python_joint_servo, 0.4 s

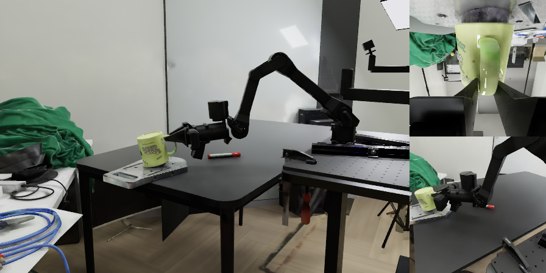R joints 33 142 67 69 -14 179, 468 352 110, 68 72 -10, -73 69 0, 15. Camera -250 1165 335, 56 -80 -20, -82 -57 0
arm.servo_j([0.575, 2.483, 1.172, 1.212, -0.237, 3.120])
arm.gripper.move(0.015)

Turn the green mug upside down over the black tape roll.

arm.servo_j([0.563, 2.503, 1.124, 1.254, -0.262, 3.131])
arm.gripper.move(0.000)
